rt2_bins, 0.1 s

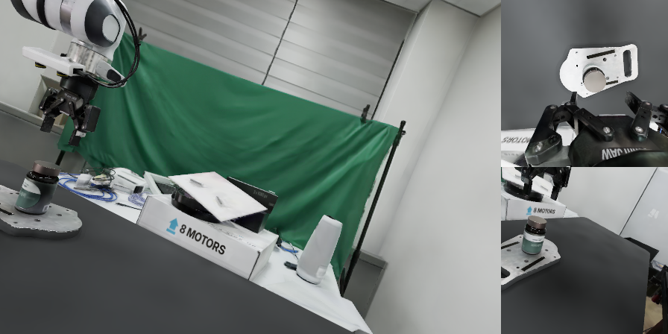R 646 208 202, 1 1 -100, 5 100 1, 88. Camera 82 -362 327, 98 21 -2, 20 -90 38

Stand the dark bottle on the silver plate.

0 128 128 128 128 128 128 0
